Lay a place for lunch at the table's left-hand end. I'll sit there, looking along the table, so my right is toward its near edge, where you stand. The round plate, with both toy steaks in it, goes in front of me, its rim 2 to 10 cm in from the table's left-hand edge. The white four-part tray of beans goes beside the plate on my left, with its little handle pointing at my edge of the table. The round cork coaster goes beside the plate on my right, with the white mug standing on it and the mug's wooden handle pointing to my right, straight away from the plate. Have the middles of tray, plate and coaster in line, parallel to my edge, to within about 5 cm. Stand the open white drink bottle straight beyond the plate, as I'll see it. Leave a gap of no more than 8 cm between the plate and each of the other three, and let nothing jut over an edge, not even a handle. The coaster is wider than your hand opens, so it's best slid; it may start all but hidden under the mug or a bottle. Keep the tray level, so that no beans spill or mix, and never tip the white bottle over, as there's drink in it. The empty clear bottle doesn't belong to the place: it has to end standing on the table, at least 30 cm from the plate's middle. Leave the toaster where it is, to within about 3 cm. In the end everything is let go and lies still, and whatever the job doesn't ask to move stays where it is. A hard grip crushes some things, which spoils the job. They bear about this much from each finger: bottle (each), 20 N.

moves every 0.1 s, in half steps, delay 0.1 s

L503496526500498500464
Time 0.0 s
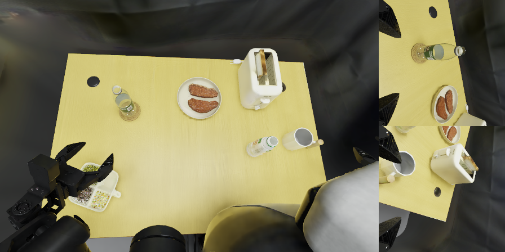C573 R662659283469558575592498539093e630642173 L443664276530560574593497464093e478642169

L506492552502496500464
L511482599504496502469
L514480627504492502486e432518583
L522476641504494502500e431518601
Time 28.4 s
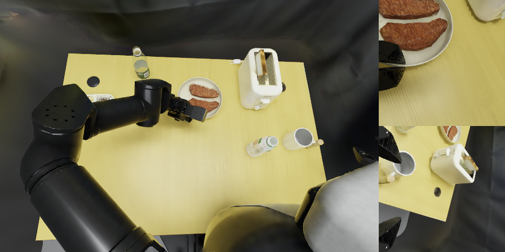C573 R662659283469558575592498539093e630642173 L520712318543590508466525409003e446597265

L502488508
L502494506
L502494506
L502494506
L502494506
L500494506
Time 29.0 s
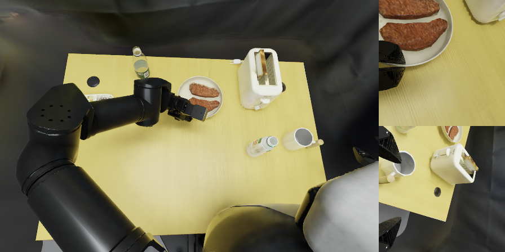C573 R662659283469558575592498539093e630642173 L520710318543590509466525409003e446596264

L500496504
hold
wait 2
L489500487500494500498
L475500473500490500498
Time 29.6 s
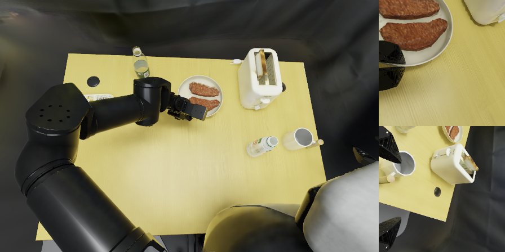C573 R662659283469558575592498539093e630642173 L520710318543590510467526409003e444596263

L452502448500482500498
L437502431500474500498
L424504410498468500498
L423502400496466500498
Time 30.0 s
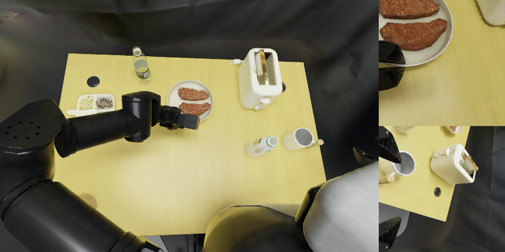C573 R662659283469558575592498539093e630642173 L510709309542589517481527406003e435594253

L423502394496464500498
L425504394498464500498
L429504391498464500498
L429504389496464500498
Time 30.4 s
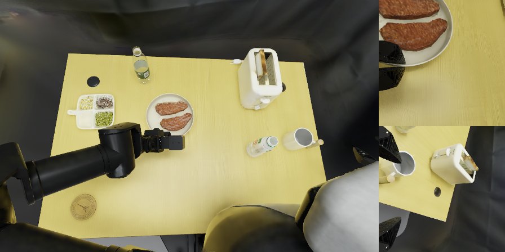C573 R662659283469558575592498539093e630642173 L494709290536589528507527404003e424592231

L433504387496466500498
L433504385498464500498
L427504391498462500498
L419504398496462500498
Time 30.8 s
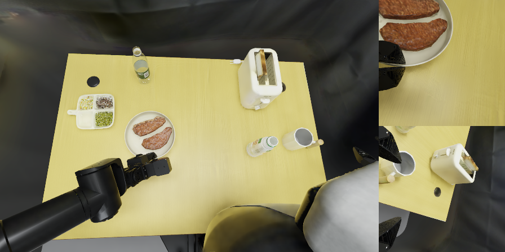C573 R662659283469558575592498539093e630642173 L480709269528589536531527409003e420588207

L402504419496460500498
L389504435498458500498
L376504458498460502498
L371504470498462502498
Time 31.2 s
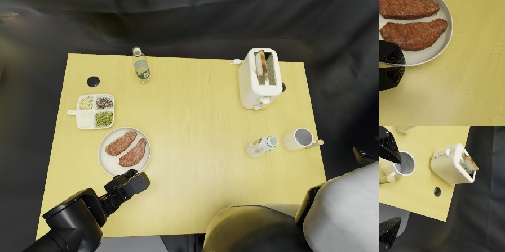C573 R662659283469558575592498539093e630642173 L460709255518589541556526421003e424582185

L374502492500466502498
L378502502500470502498
L404512508500478502498e509520480
L426522507500482502498e504528492
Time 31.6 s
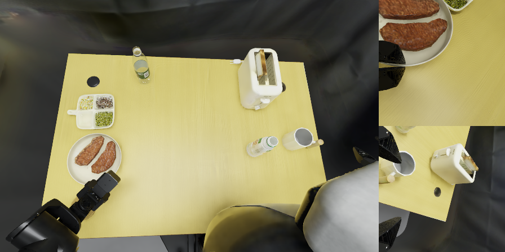C573 R662659283469558575592498539093e630642173 L437710254508589544572526435003e427581176

L466530500500490500498
L490534498
L504522496498502498520
L502508496498502500520
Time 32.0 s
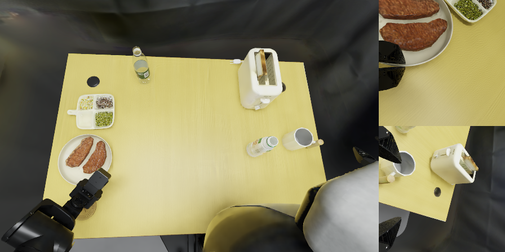C573 R662659283469558575592498539093e630642173 L430715255504589545576526440004e427585177

L500502494498500500516
L502504494498500500506
L502504492
L502504490
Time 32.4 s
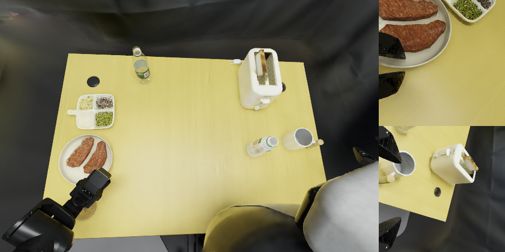C573 R662659283469558575592498539093e630642173 L430715255504589545576527440022e427585177

L502504492
L500504494
hold
hold
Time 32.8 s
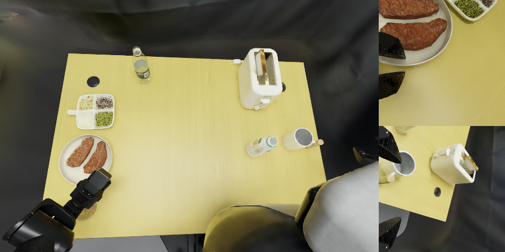C573 R662659283469558575592498539093e630642173 L430715254505589545576526440022e427585177

hold
hold
R492512508496490500460 L499478488
R483526513494482498460 L497456478
R471550525490466496460 L493422474
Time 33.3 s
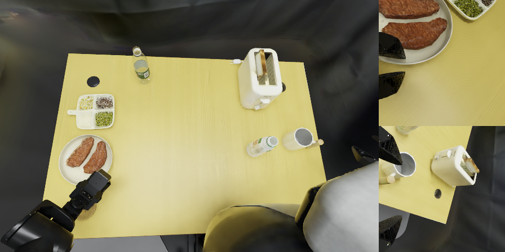C573 R661661284467559573590498543079e633641174 L430713253505590544575525439022e428583175

R460568532484454493462e589472524 L493398474
R452584542482444489477e606468549 L493406488
R444594543481436487486 L494424500
R448588542483442487495 L498458504e521486475
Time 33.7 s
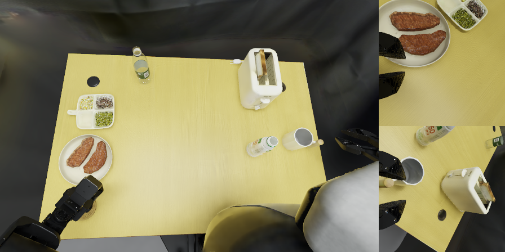C573 R653674292449568552570498572035e649637181 L430696248505590544576525440022e435573164

R456576540489448487500 L496484504e511502486
R467556528492460492500 L498496502
R477540521494472494500 L502498502
R489520512496488496500
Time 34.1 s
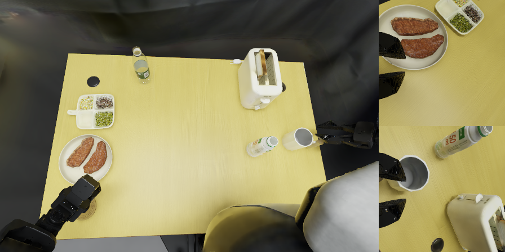C573 R645688298441576528542499591032e661633196 L429693248505590544575526440022e437571162

R496506504
hold
hold
hold
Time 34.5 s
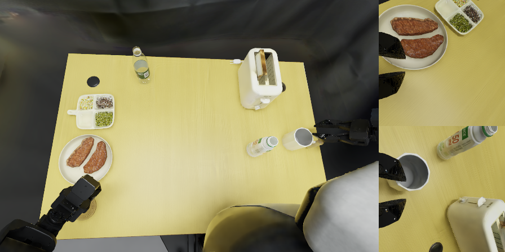C573 R644690299441577525539500592032e662633200 L430693249505590544576526440022e437571162

hold
R492512504
R482524509
R471536511
R467540511
R476530507
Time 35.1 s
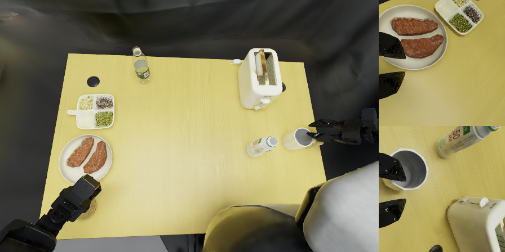C573 R640695301441577525539500592032e661635201 L430692249505589544576526440022e437571161

R484518505
R492510506500498500468
R494506504500498502468
R498502502500500500478
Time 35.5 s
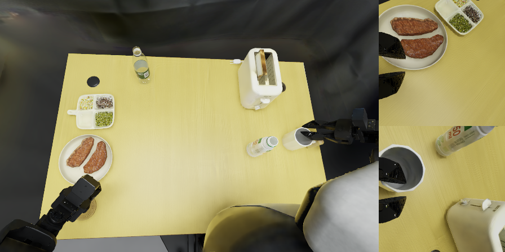C573 R637698302441577524538500592016e660636202 L430692249505589544576526440022e437571161

R500502500500502500491
R500488498500500500491
R498474498500500500491
R500466500
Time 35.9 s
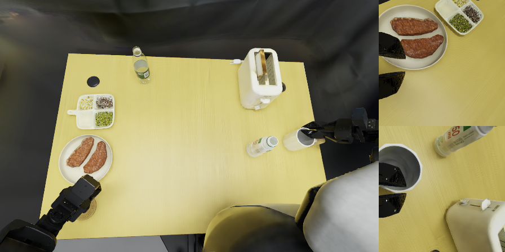C573 R637697302441577524539500592010e660636202 L430692249505589544576526440022e437571161

R502466500
R502480500
R500492500
hold
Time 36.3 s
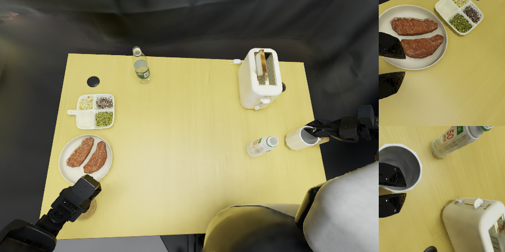C573 R637692302441577525539500592010e661635202 L430692249505589544576526440022e437571161

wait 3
R485500511
R469500525
R440498545
R419496558
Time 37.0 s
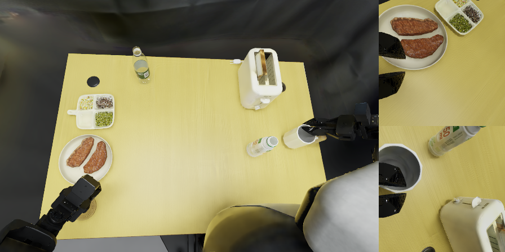C573 R633693305442577525539501592010e660636205 L430692249505589544576526440022e437571161

R397494561
R389494559502500502491
R380494547
R376494536
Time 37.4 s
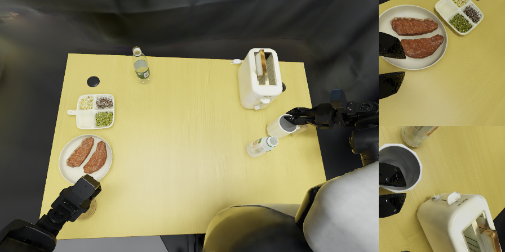C573 R614693316442577525541501591010e654641215 L430692249505589544576526440022e437571161

R373494518504500500491
R374494506
R370494500
R372494504502498502491
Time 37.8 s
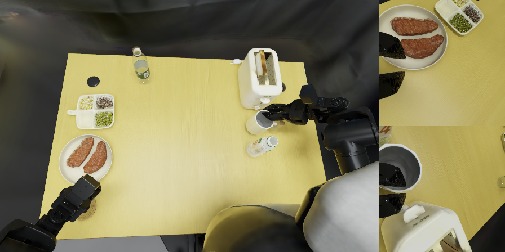C573 R590693319442577527542500591010e645646221 L430692249505589544576526440022e437571161

R371492514
R373494520
R381496529
R388500533
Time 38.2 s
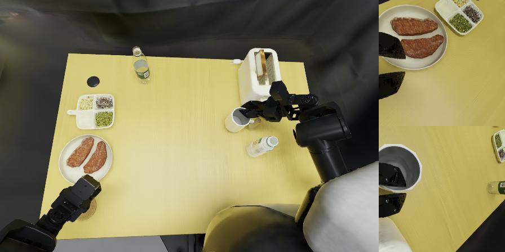C573 R566693322442577527542500591010e632650229 L430692249505589544576526440022e437571161

R419512528
R443522519
R476530509e493496516
R490526504e510494510
